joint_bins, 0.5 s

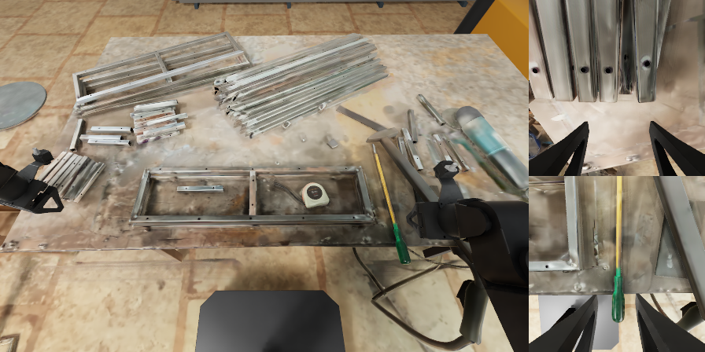R joints 16 27 -2 -120 -25 -11 82, 390 -309 111, 35 1 -94, 1 -100 0, 37. L joints 35 -65 -66 54 71 -24 -51, 455 572 40, 1 -1 -100, -24 -97 1, 61. Torso joints 0. Base. Camera 219 24 592, 50 0 -87, 0 -100 0

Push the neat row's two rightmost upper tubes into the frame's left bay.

128 128 128 128 128 128 128 97 130 130 127 126 126 127 127 158 128 128 128 128
